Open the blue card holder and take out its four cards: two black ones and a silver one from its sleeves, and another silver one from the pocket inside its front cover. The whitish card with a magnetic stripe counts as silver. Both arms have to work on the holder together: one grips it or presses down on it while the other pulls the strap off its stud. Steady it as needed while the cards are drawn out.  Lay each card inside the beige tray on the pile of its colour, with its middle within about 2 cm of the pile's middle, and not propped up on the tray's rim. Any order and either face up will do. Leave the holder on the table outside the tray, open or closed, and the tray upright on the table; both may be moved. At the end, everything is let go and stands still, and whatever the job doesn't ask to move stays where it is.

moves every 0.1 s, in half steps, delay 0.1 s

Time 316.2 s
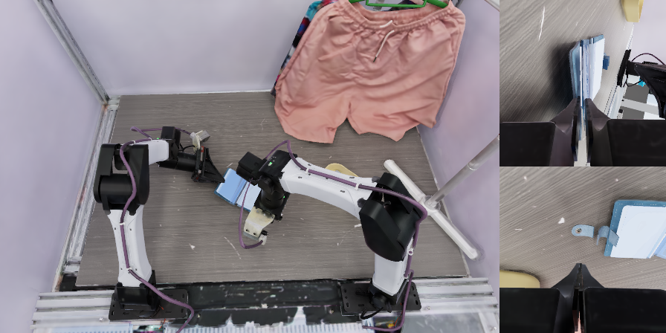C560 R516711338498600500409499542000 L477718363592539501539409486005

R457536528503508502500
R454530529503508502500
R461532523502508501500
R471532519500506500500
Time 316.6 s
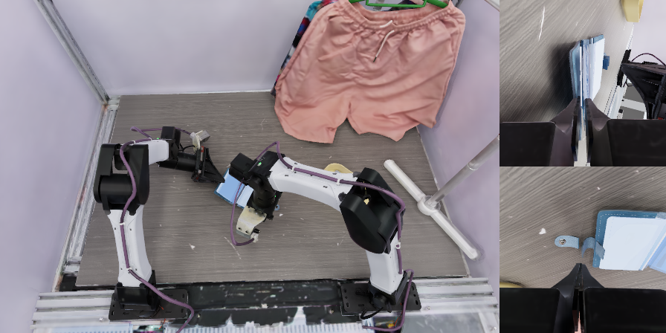C560 R511716341499600500410499543000 L477718363592539501539409486005

R478530516502506501500
R481526516502506501500
R481528516502506501500
R481530513502506501500
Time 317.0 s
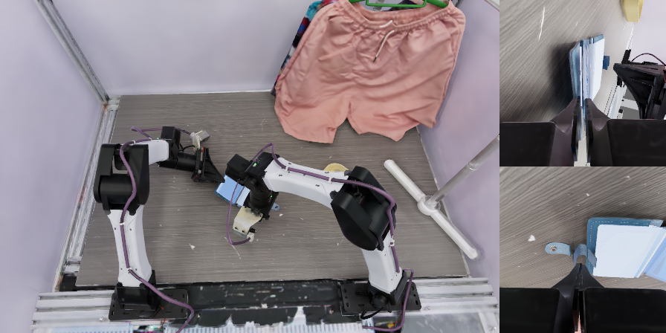C560 R509719342499600500410499543000 L477718363592539501539409486005

R481530513502506501500
R481526513502506501500
R485520511502506501500
R487518511502506501500
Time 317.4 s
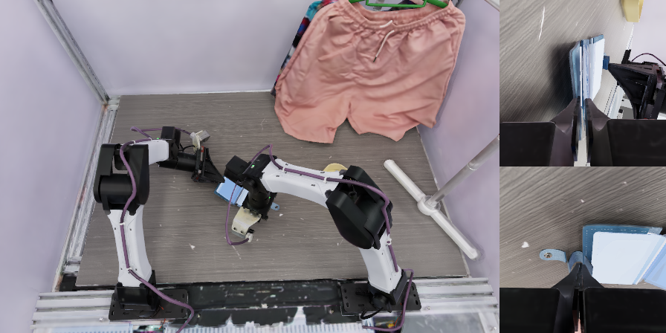C560 R508721342499600500410499543000 L477718363592539501539409486005

R487512511502506501500
R488512509502506501500
R490512510500506500500
R491512508500506500500
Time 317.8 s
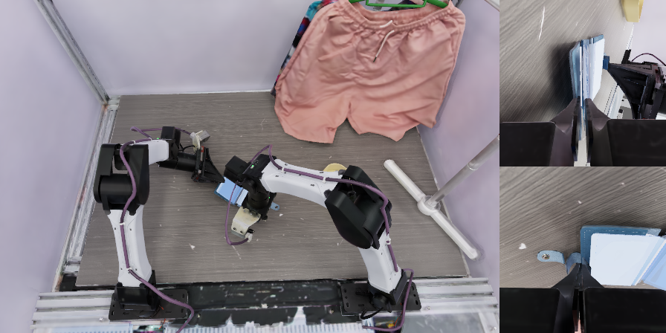C560 R508722343498600500410498543000 L477718363592539501539409486005

R491512508500506500500
R495508504
R498502503
hold
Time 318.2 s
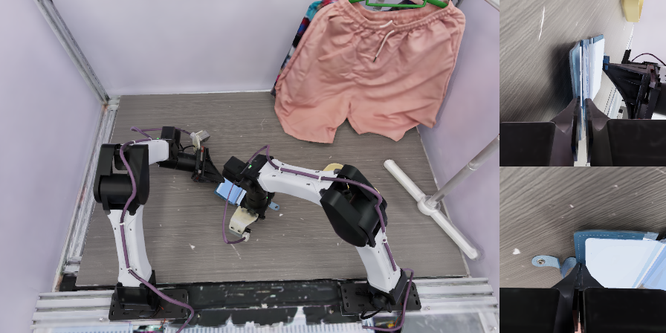C560 R507723343499600500411499545000 L477718363592539501539409486005

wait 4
R499504502
R499510502
R496516502
R496520502
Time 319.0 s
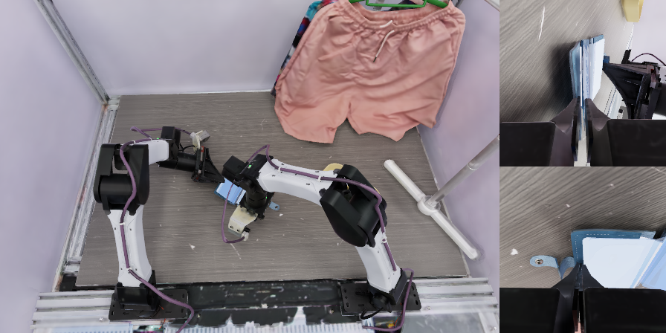C560 R506724344498600500411498545000 L477718363592539501539409486005

R496516502501500498514
R496510502500500500507
R492508504502498501510
R484508508
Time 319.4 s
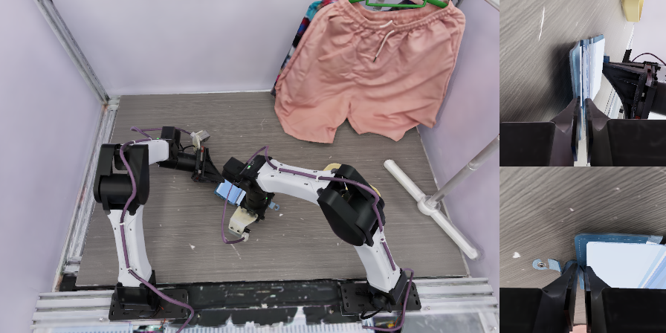C560 R507725343500600499411500546008 L477718363592539501539409486005

R480506510502498501508
R476508512502498501506
R475508511502498501508
R477508508502498501505
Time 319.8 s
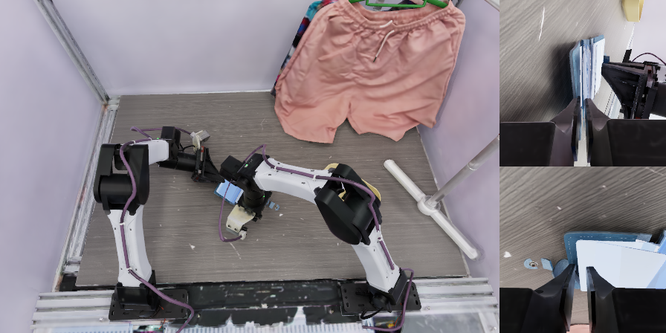C560 R505725345499600500411500546014 L477718363592539502539409485005

R485508504
R482508504
R482508504504496505500
R482508504504496505500
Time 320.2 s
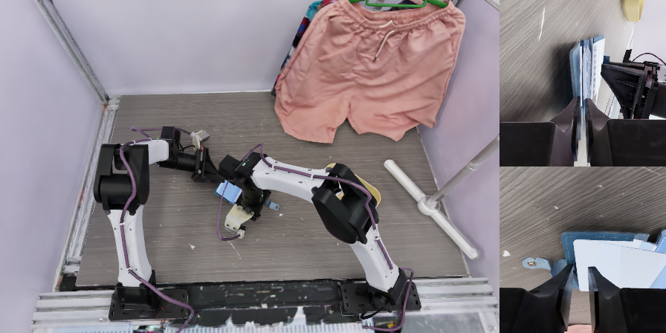C560 R505725345501600499412502547017 L477718363592539502539409485005

R482508504504496505500
R482508504504496505500
R484508505504496505500
R484508505504498505500
R484506505502498507500
R484506505501498506500
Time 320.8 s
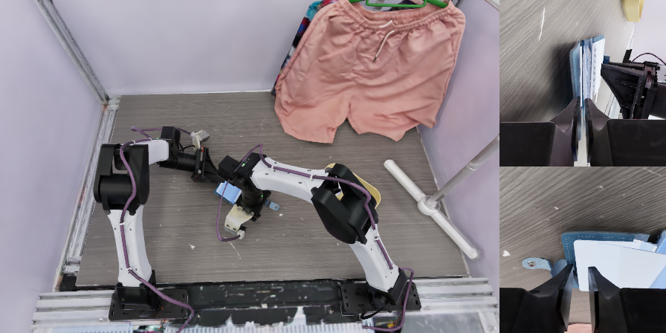C560 R505725345502600499411502546017 L477718363592539502539409485005

R484506505501498506500
R484506505501498506500
R485506504501498506500
R485506504501498506500
R485506504501498506500
R485506504501498506500
R484506505501498506500
R484504505501498506500
R484496505501498506500
R484488505501498506500
R484480505501498506500
R484472505502498507500
R484468505501498508500
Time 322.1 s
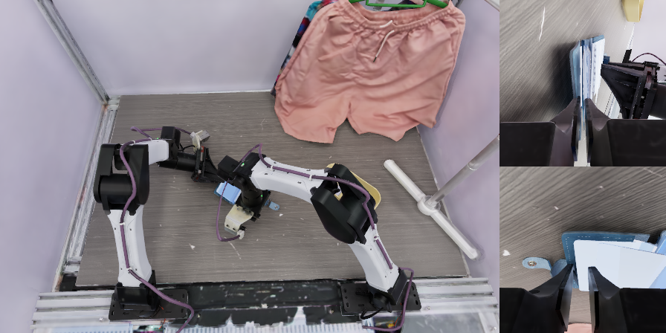C560 R505725345503600499411503546017 L477718363592539502539409486005

R484464505501498508500
R484460505501498508500
R482458504501498508500
R484462505501498508500
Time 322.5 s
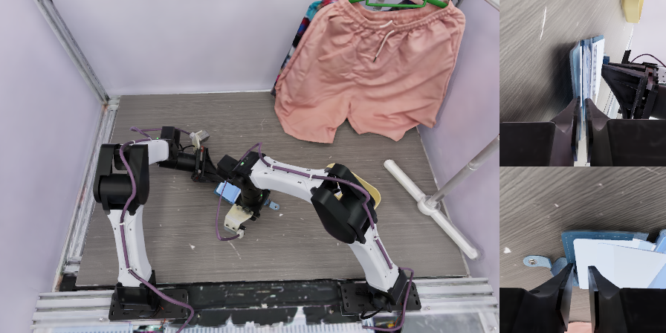C560 R505724345503600499411503546017 L477718363592539502539409487005

R484466505501498508500
R484468505503498510500
R484470505503498510500
R484472505503498510500
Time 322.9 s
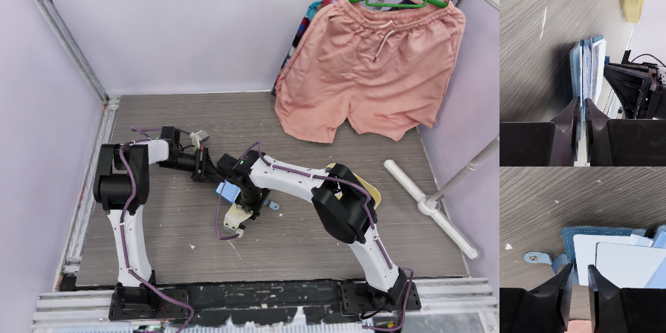C560 R505723345503600499411503546017 L477718363592539502539409487005

R485472504503498510500
R485472504503498510500
R485474504501498508500
R485476504502498507500
R507482498
R539496487495504486500
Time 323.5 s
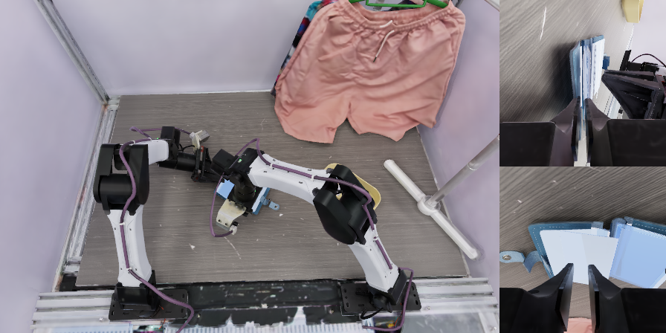C560 R496719348492600503411492544018 L477718363592539502539409487005

R548504485493504482500
R546508484493504482500
R541510488493504485500
R533510492497504488500
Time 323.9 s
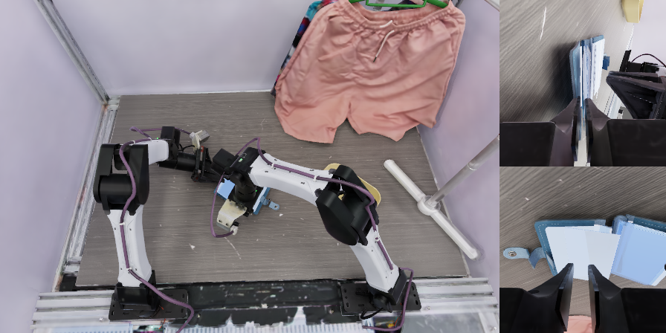C560 R498718346494600501410494544018 L477718363592539502539409487005

R521506498499502492500
R510500503
R504498505
R499498504
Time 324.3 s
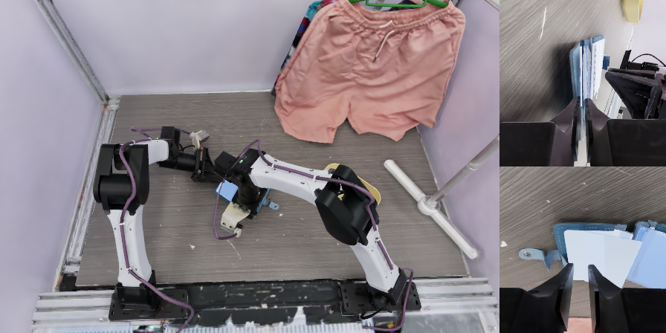C560 R501720345499600499410499544018 L477718363592539502539409486005

R498500503
R496500502
R496500502
R496500502
R496500502
R496500502
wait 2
R496498502
R487498508504500505532
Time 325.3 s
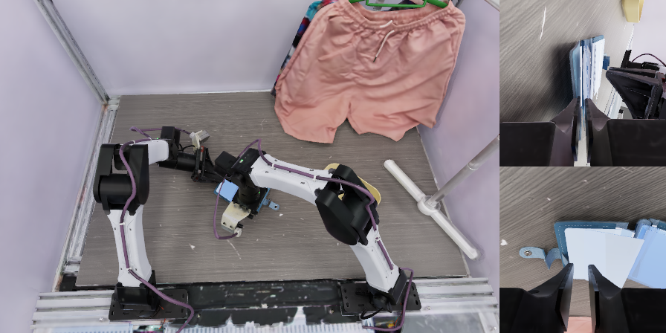C560 R502720345499600500410499544018 L477718363592539502539409486005

R479496512505500511532
R479496512506502509523
R476494512505500511500
R477494511505500511500
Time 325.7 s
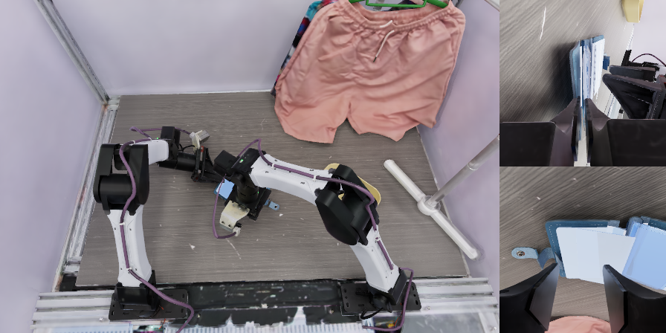C560 R500720346496600502411496545050 L477718363592539502539409486005

R475494511505500511500
R477494511505500511500
R482500507503500510500
R484506505501500508500
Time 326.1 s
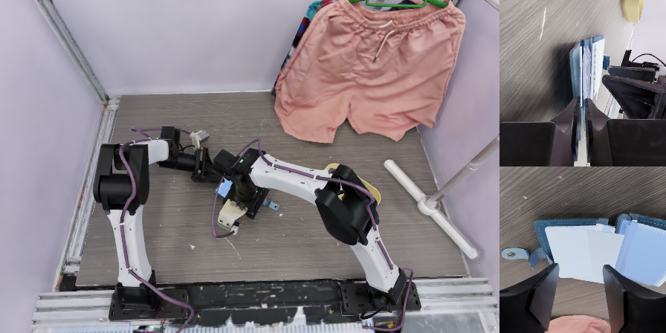C560 R498719348493600504411492544050 L477718363592539502539409486005

R486512502501500508500
R490514500
R495514496
R495508496
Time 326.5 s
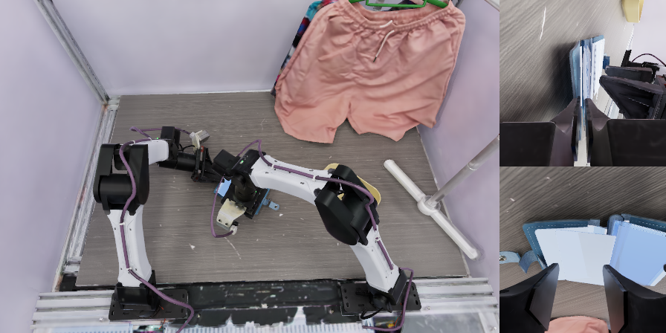C560 R497720349491599506411489544050 L477718363592539502539409486005

R495506496
R496504495
R496504495
R496504495
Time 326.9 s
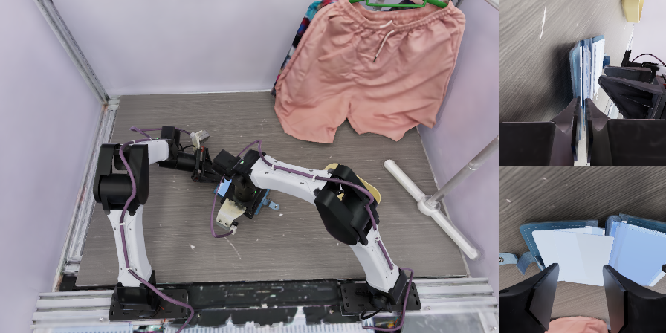C560 R496720349490599506411488544050 L477718363592539502539409486005

R499504494
R499504494
R500502497
hold
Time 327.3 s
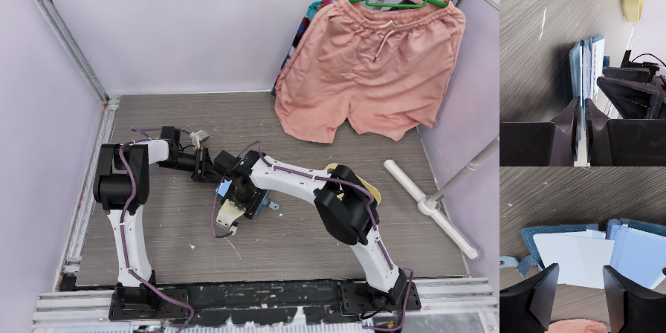C560 R496721348489599505411488544050 L477718363592539502539409486005

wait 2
R500502500
R500506500
R500510500
R503512500
R503514500
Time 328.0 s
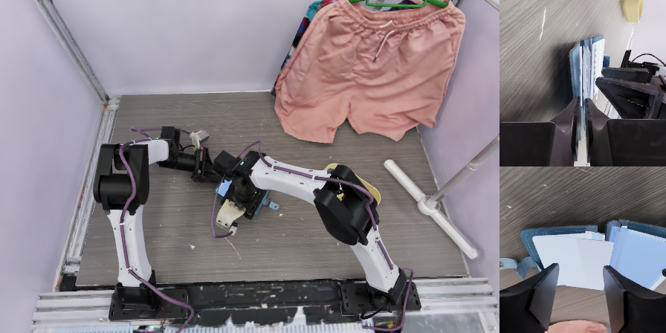C560 R496722348489599505411488544050 L477718363592539502539409486005

R503514500
R502514501
R503516500
R503514500
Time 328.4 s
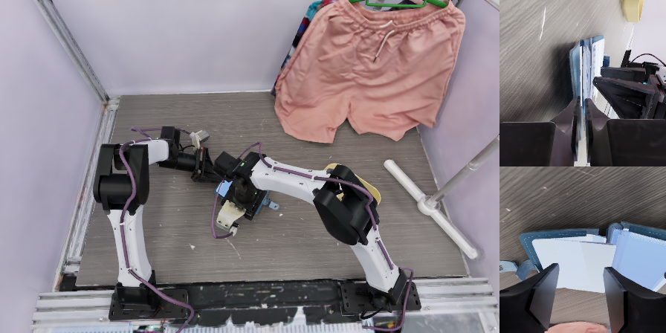C560 R496722348488599505411487544050 L477718363592539502539409486005

R503514500
R503510500
R504510498
R504512498
R504510498
R504510498
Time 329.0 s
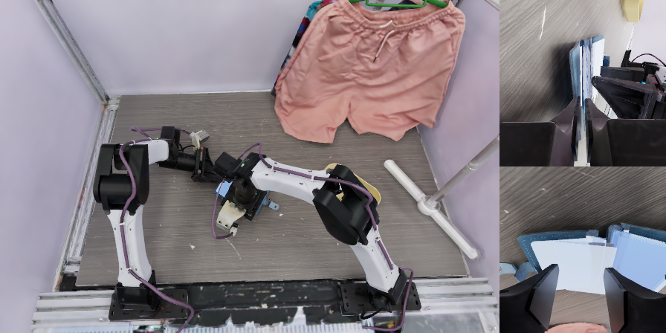C560 R496723348488599505411487544050 L477718363592539502539409486005

R503508500
R503508500
R501506498
R501506498
R501506498
R501506498
R501506498
R501506498
R501506498
R501506498
R501506498
R500508500
R496508502
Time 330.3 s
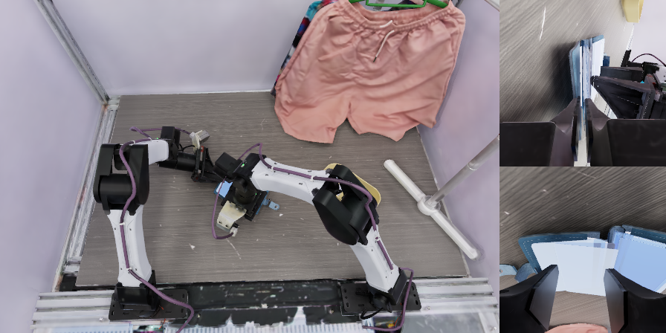C560 R496724348488599505411487545050 L477718363592539502539409486005

R492506504
R489504505
R487504508
R486504509
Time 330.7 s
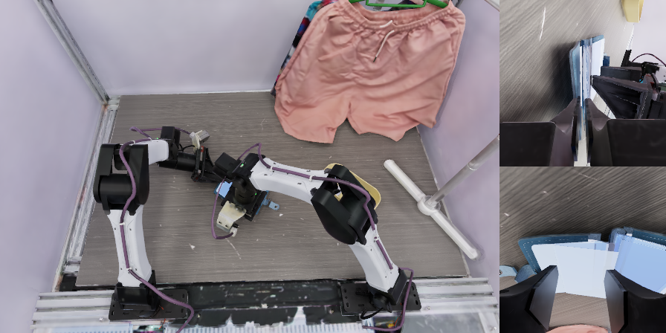C560 R496724348489599504411489545050 L477718363592539502539409486005

R486502509
R487502508
R488502509
R488502509
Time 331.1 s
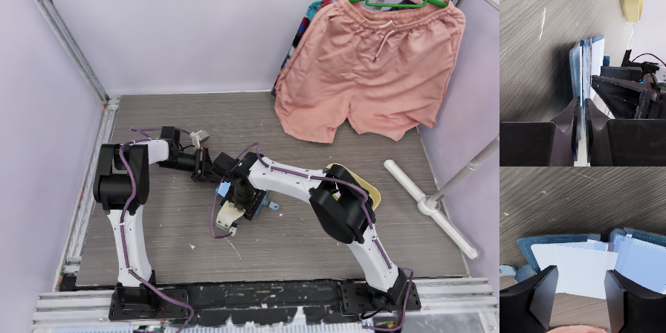C560 R496724348490599503411490545050 L477718363592539502539409486005

R488502509
R490502507
R490502507
R492502507
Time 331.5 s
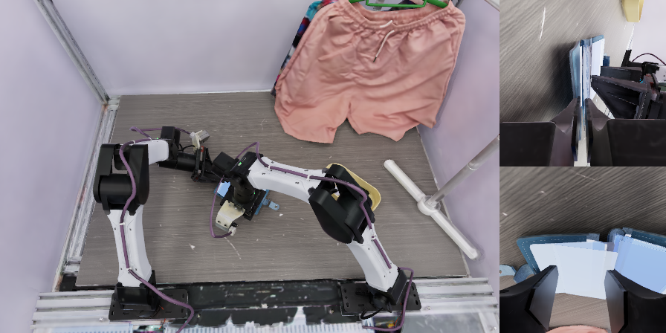C560 R496724349491600503411490545050 L477718363592539502539409486005

R492502507
R492500507
R491502506
R491502506
R492502507
R492502507
R492502507
R492500507
R490500507
R490498507
R487492508
R488486509504500505500
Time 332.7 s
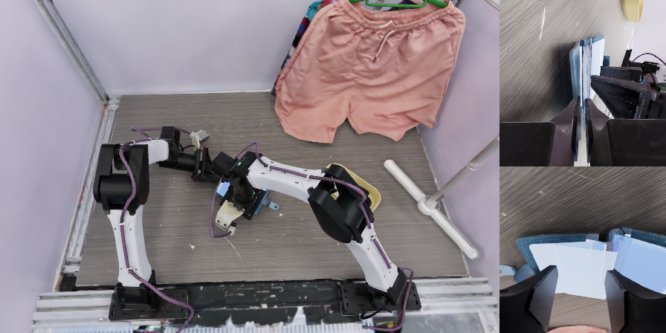C560 R496724349491600503411491545050 L477718363592539502539409485005

R488482509505500506500
R488476509505500506500
R488472509506498509500
R487466511507498510500
R487460511509498512500
R487456508509500514500
R487456508509500514500
R487456508509500514500
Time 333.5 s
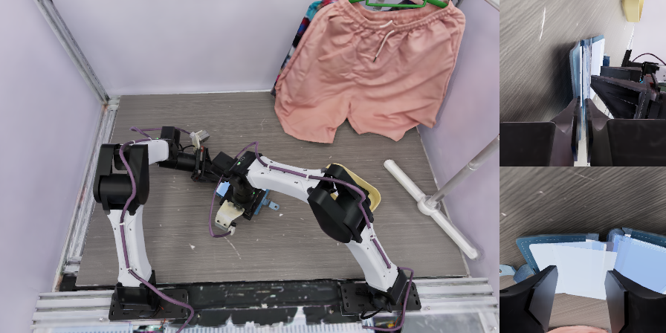C560 R496724349491600503411491546051 L477718363592539502539409486005

R486456509508498513500
R486458509508498513500
R486456509508498513500
R485456507508498513500
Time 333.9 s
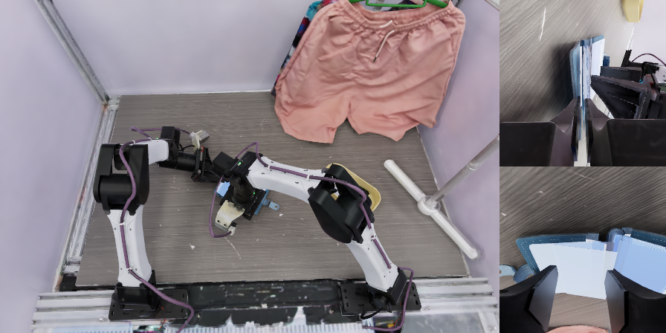C560 R496724349491600503412490546051 L477718363592539502539409486005

R485458507508498513500
R487460508507498510500
R487468508506500509500
R488482506504500505500
